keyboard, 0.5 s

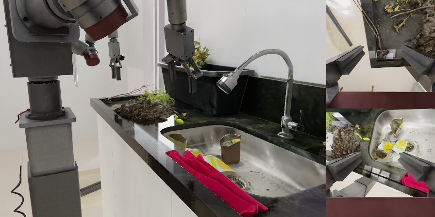R 63 144 890, 10 89 44, 62 29 -73, 82. L -249 206 1498, 4 100 -2, 39 -3 -92, 82. Camera 326, 0 24 97, 100 0 0

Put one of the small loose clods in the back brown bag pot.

R> a42 f15 w113 k5 q16 l15
